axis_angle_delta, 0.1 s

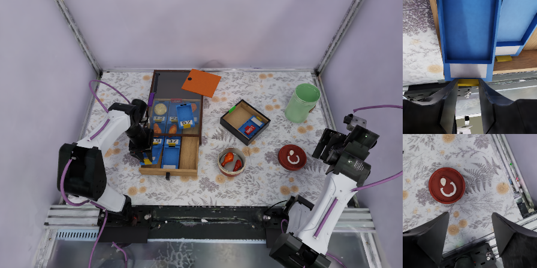R 175 -410 216, 63 -29 -71, -42 -91 0, 64. L 206 232 105, -6 -15 -99, 4 -99 14, 30. Camera -174 -3 966, 49 3 -87, 1 -100 -2

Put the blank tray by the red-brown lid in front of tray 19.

right position: 0.0 0.0 0.0; rotation: 0.54 0.01 0.84 0.1; gripper: 6.4
left position: -0.2 0.4 -1.1; rotation: 0.90 -0.37 -0.25 3.6; gripper: 2.5
